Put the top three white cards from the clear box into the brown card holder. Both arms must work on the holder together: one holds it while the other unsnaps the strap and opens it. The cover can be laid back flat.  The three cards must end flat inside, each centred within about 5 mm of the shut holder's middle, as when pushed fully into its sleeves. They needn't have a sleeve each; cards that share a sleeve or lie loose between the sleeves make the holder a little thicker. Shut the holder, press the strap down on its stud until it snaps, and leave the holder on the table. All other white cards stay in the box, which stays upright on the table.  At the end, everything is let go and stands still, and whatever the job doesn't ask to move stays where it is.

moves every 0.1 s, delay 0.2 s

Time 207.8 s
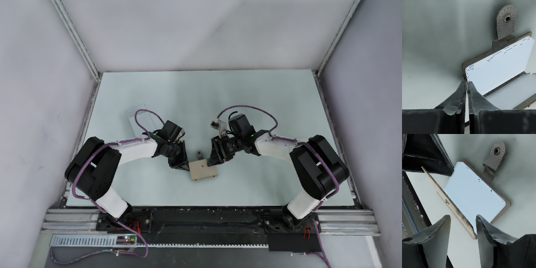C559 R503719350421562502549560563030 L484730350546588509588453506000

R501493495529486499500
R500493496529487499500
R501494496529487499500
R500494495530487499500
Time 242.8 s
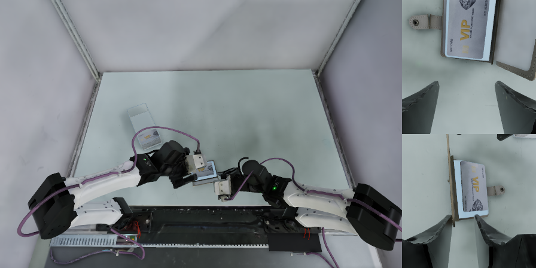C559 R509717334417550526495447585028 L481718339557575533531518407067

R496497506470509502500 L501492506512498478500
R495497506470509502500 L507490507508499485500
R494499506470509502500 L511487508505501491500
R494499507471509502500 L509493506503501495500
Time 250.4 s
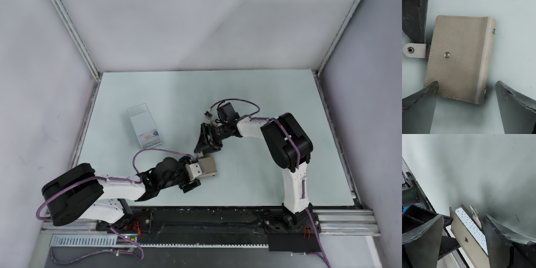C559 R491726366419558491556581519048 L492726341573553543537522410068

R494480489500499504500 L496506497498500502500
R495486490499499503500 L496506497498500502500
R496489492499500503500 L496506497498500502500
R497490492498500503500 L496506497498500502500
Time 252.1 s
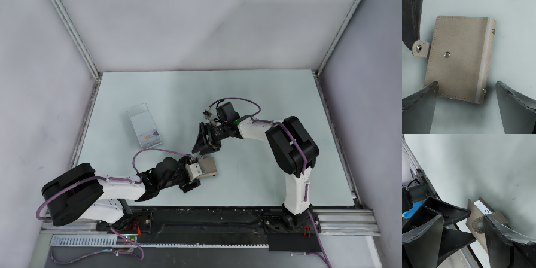C559 R490719361417555491553583519047 L492726341573553543537522410068

R502502491500500499494 L496506497498500502500
R502506492500500498491 L496506497498500502500
R502507491499500498492 L496506497498500502500
R503509489499500498494 L496506497498500502500
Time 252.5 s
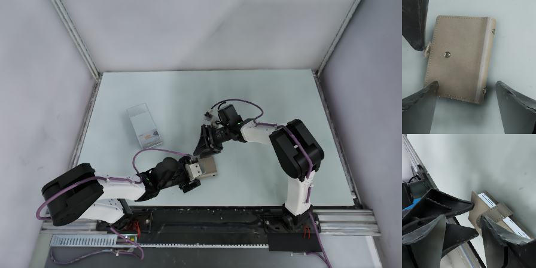C559 R490718359416554491552583521039 L492726341573553543537522410068

R503508487 L496506497498500502500
R503509487498500497500 L496506497498500502500
R503510486497500497500 L496506497498500502500
R502510488497500496500 L496506497498500502500
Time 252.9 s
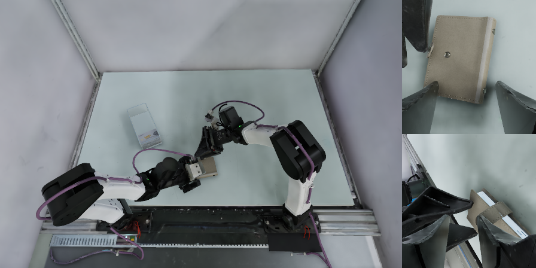C559 R491719357416553492551583522033 L492726341573553543537522410068

R502509490496500496500 L496506497498500502500
R502509492496500496500 L496506497498500502500
R502508493496500496500 L496506497498500502500
R502508493497500496500 L496506497498500502500
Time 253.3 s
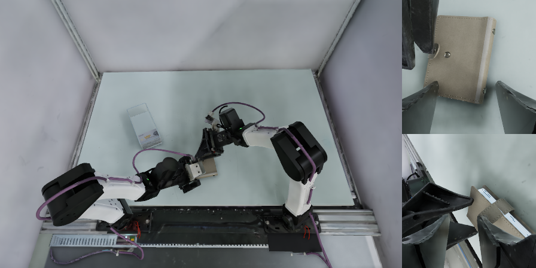C559 R491719356416553492550583522033 L492726341573553543537522410068

R502509493497500496500 L496506497498500502500
R502508493497500496500 L496506497498500502500
R502508494497501496500 L496506497498500502500
R503507496497501497500 L497505497498500502500
R503507496497501497500 L496505497498500502500
R503507496497500497500 L497505497498500502500
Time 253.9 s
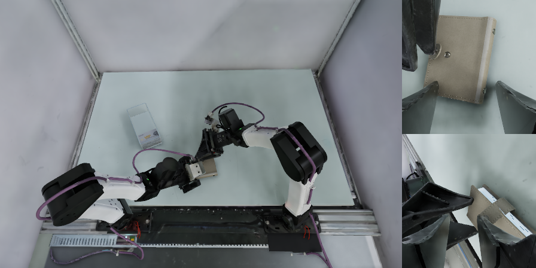C559 R491719356416554492551583522033 L491726341573553543537522410068

R503507496497500498500 L497505497498500502500
R502506496498500498500 L497505498
R502506496 L497505497
R502506496 L497505497
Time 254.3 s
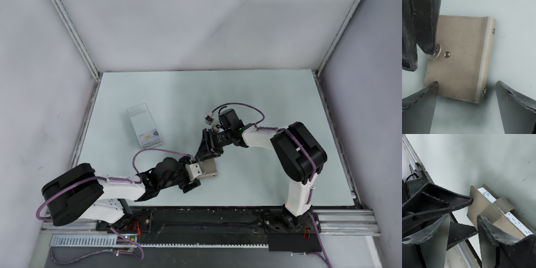C559 R491719356416554493552583521032 L491726341573553543537522410068

R502505496 L497505497
R502504497 L497505498
R501504497 L497505498
R501504497 L497505497
R501504497 L497505498
R501504498 L497505498
R501504498 L497505498
R501504497 L497505498
R501504497 L497505498
R501504497 L497505498
R501504498 L497505498
R502507496498500498500 L497505498
R504510493497500496500 L497505498
R505515492496500496500 L497505498
R506519490495500495500 L497505498
R506522489495500494500 L497505498
R507526489495501493500 L497505498
R507528489495501493500 L497505498
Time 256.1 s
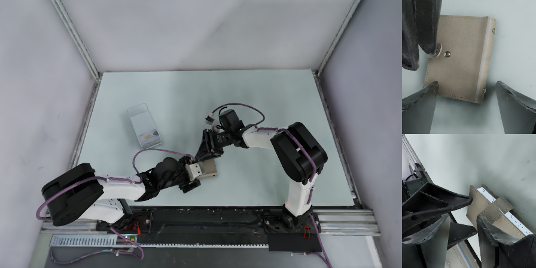C559 R491720356416554493551583522032 L491726341573553543537522410068

R508530488495501493500 L497504498
R507529489495500493500 L497504498
R506526492496500493500 L498504498
R504519498498500495500 L498503499
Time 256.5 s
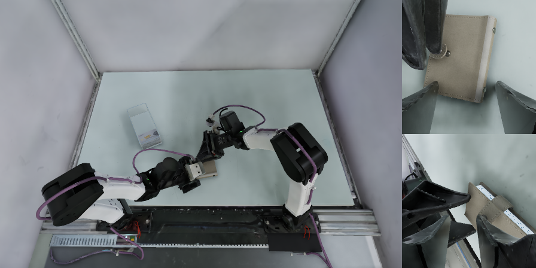C559 R492722353417555492553583519031 L491726341572554543537522410068

R504518498498500495500 L498503499
R504518498498500495500 L498503498
R504517498498500495500 L498503498
R504517498498500495500 L498503499
R504517498498500495500 L498503499
R502509501499500497500 L498503498
R500501504500500499500 L498503499
R499501504 L498504499
R500502504 L498503498
R500502504 L498503499
R500502504 L498503499
R500502504 L498503499
R500502504 L498503499
R500502504 L498503499
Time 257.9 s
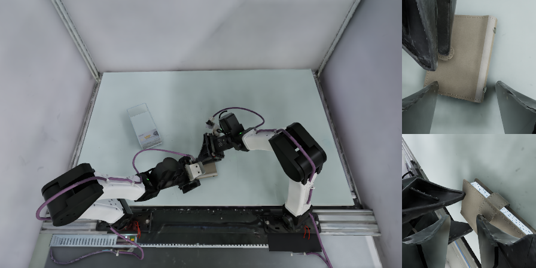C559 R492723353417555492553583519031 L491726341572554543537523410068

R500502504 L498503499
R500502504 L498503499
R500502504 L498503499
R500502504 L498503499
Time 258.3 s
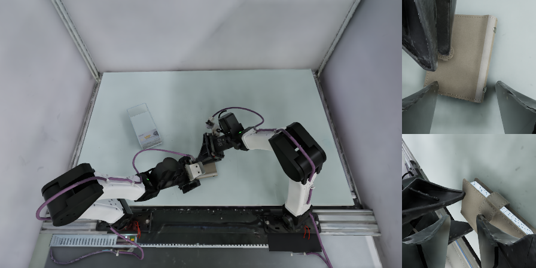C559 R492723353418556491554582518031 L491726341572554543537523410068

R500502504 L498503499
R500501503 L498504499
R500501503 L498503499
R500501503 L498503499
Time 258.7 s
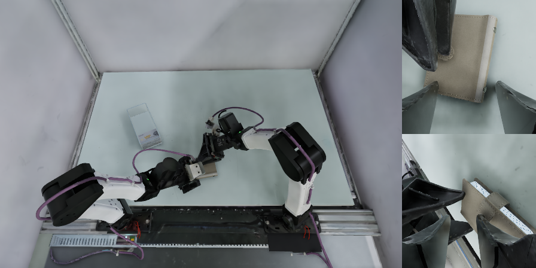C559 R492723353418556490554582518031 L491726341572554543537523410068

R500501503 L498503499
R500501502 L498503499
R500501502 L498503499
R500501502 L498503499
R500501502 L498504499
R500501502 L498503499
R500501502 L498503499
R501491505 L498503499
R502480508500500500500 L498503499
R509477515 L498503499
R514477520 L498503499
R515475525503501504500 L498504498
R509474524505501506500 L498504499
R504473523506500508500 L498504499
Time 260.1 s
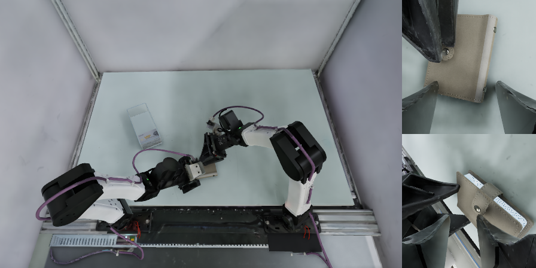C559 R497723353422562487560579513032 L491726341572554544537523410068

R500471521507499509500 L498503499
R499470522507499510500 L498503499
R499469523508499511500 L498503499
R499469523508500511500 L498504498
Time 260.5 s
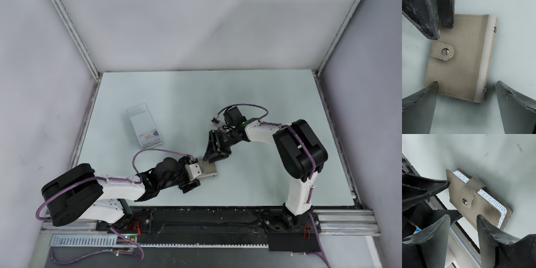C559 R500723355424563486562577512032 L491726341572554544537523410068

R498470523507500511500 L498503499
R498470523507500511500 L498503499
R496470522508500511500 L498503498
R495471519508500510500 L498504498
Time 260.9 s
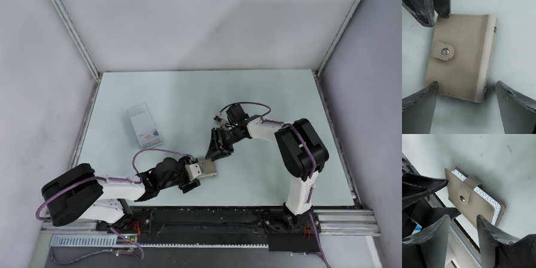C559 R502722357424563486562578512032 L491726341572554544537523410068

R493472517508499510500 L498504498
R492471517508500511500 L498504499
R491471519508500511500 L498504499
R491472518508500511500 L498503498
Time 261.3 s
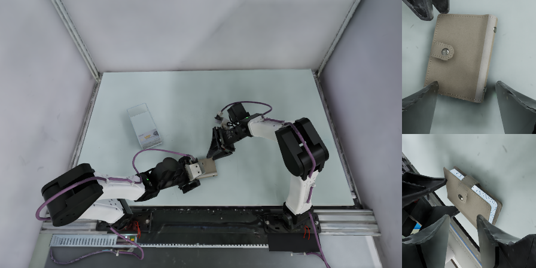C559 R503722358424563486562577512032 L491726341572554544537523410068

R491474518508500510500 L498503499
R493479514507500508500 L498503499
R495485508505500505500 L498504498
R497489505504501503500 L498503498
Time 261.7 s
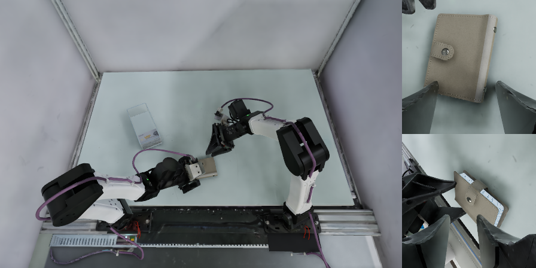C559 R502717361420559488557581515032 L491726341572554544537523410068

R498492503503501502500 L498503499
R499496502 L498504498
L498504498
R501504498 L498504498
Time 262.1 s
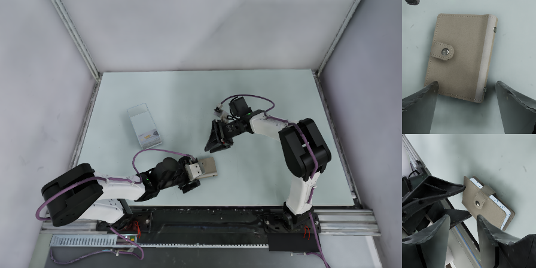C559 R501714363418556491553582519032 L491726341572554544537523410068

R502505498 L498504498
R502505498 L498504498
R502505498 L498504498
R502505498 L498504498
